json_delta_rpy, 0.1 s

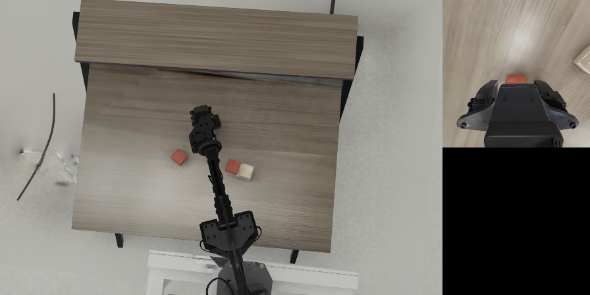R 383 137 36, 1 0 -100, -91 -41 -1, 50. Camera 177 73 1303, 13 2 -99, 12 -99 0

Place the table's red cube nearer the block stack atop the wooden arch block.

{"arm": {"position": {"x": 0.1, "y": -0.2, "z": -1.5}, "rotation": {"roll": -0.2, "pitch": 0.1, "yaw": -0.2}, "grip": 0.75}}
